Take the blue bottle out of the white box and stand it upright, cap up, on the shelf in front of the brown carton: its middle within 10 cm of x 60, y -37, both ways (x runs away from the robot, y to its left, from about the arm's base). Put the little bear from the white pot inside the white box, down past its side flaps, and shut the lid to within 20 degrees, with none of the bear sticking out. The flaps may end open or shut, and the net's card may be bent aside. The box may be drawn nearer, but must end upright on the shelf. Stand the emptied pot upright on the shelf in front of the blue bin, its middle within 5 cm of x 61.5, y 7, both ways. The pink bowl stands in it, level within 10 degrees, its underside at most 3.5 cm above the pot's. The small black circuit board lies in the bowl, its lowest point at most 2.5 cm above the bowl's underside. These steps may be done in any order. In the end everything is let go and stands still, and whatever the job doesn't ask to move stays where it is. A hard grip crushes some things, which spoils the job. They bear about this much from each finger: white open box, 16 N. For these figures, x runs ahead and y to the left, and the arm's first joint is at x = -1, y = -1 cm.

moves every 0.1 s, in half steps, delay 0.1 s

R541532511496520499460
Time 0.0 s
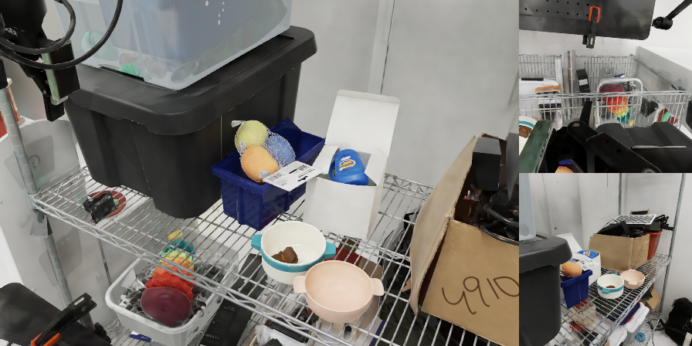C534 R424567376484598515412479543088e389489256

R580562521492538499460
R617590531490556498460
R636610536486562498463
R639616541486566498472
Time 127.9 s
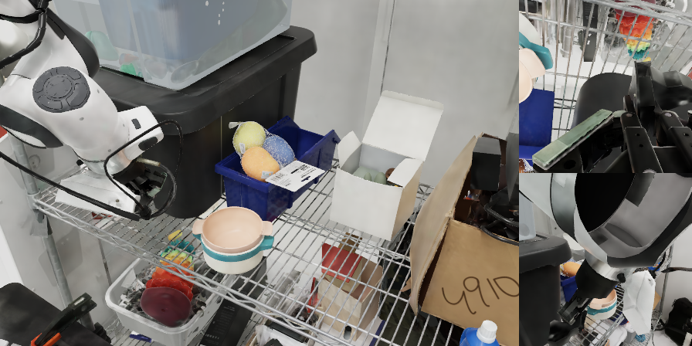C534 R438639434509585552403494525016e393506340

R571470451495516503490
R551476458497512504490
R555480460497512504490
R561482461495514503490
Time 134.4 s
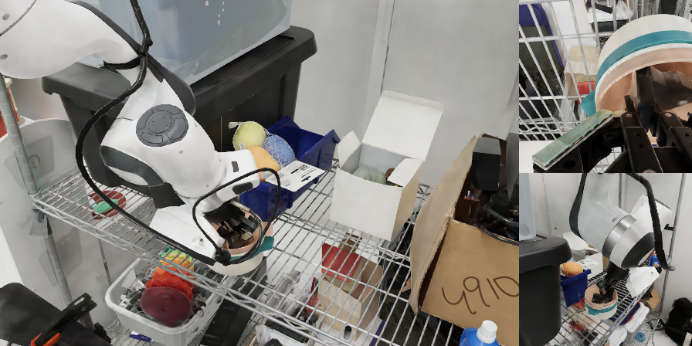C534 R486654421527588538418500557016e407520353

hold
hold
hold
R500498498498500498518
R500498498498500498518
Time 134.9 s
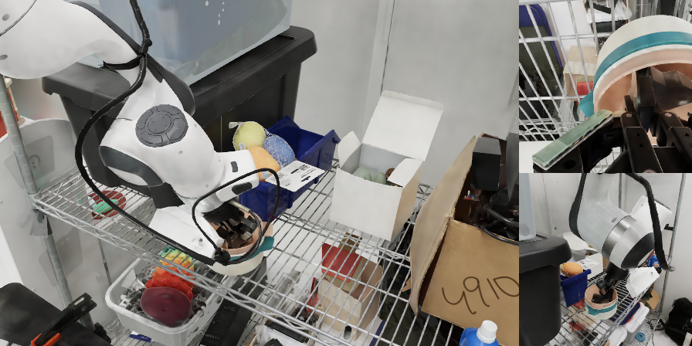C534 R486655421527588538418500557016e407520353

R500498498498500498518
R500498498498500498510
hold
hold
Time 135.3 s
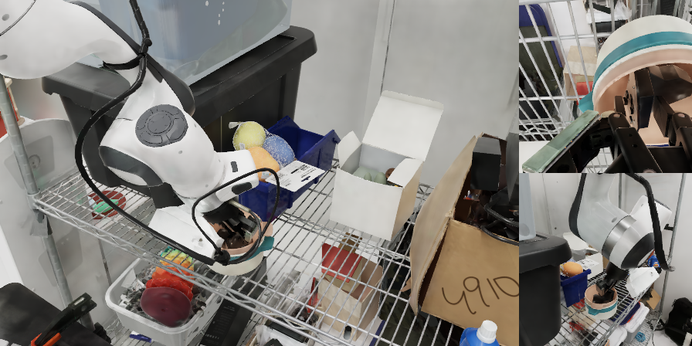C534 R486655421527588538418500557034e407520353

hold
hold
hold
hold
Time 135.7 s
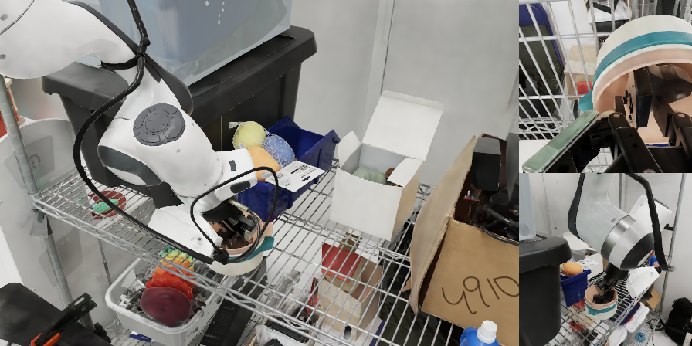C534 R485654421527588538418501557034e406520353

hold
hold
R494480489
R485458479
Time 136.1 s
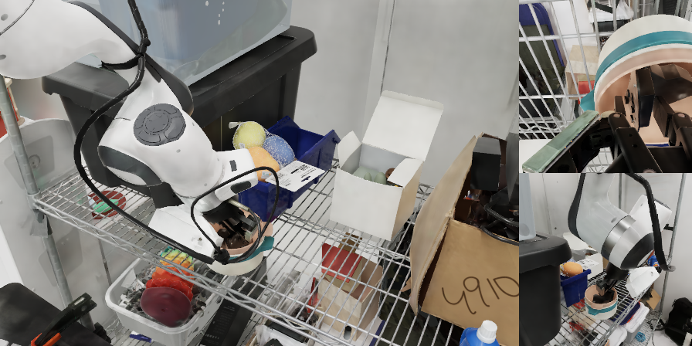C534 R486654421528588538418501557034e406520353

R477438470
R467420464
R473392457505504509500
R481370452504506511500
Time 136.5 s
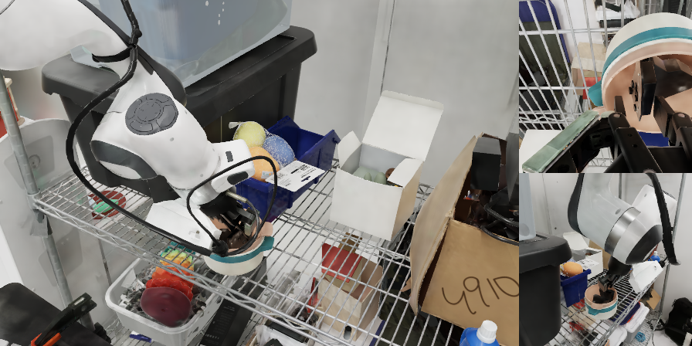C534 R486648418530588536418505556034e405516350

R508378449507522517500
R527396448510538524500
R543426446511552530500
R555452448510562536500
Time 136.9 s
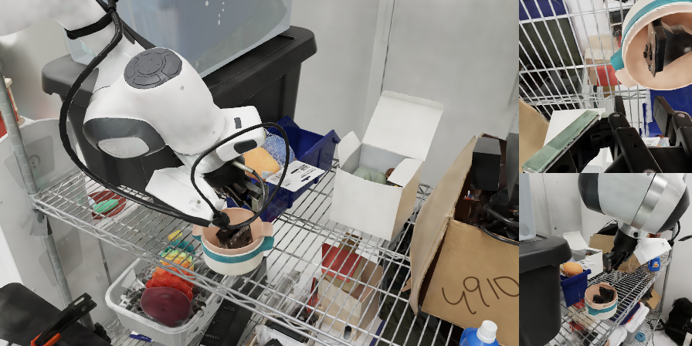C534 R492631414531588535424501565034e406504340

R564466454508566536500
R572470459506570535500
R576474470507570534500
R584476483507572532500e512526528
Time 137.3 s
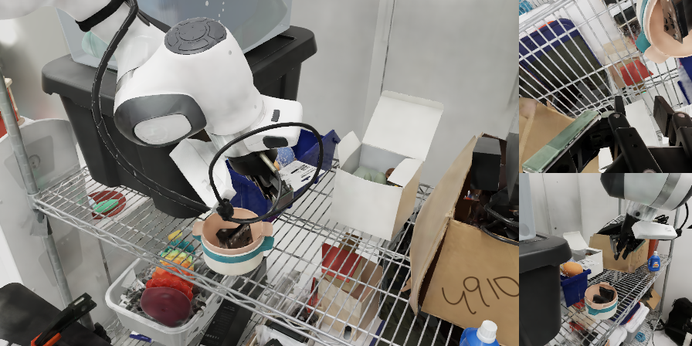C534 R503623406527591530450486586034e406502337

R587482502505572531500
R590488517503572531500
R591498539503572529500
R595504554501572529500
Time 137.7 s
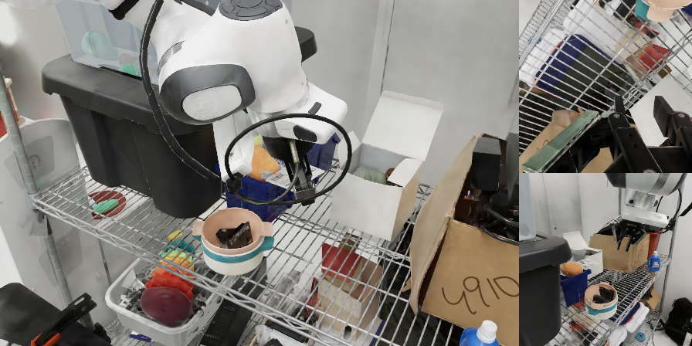C534 R515618406523594526486477596034e408506341

R591514576501572529500
R591520590501572531500
R591524602499572530500
R592528608499572530500
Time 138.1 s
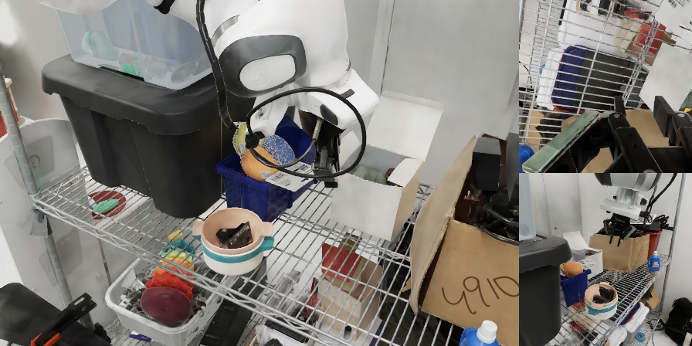C534 R527616416518596522524474594034e415517349

R588538608500562526500e632634534
R584546605500552524500e648642514
R577560600499536518500
R572566595498522512500
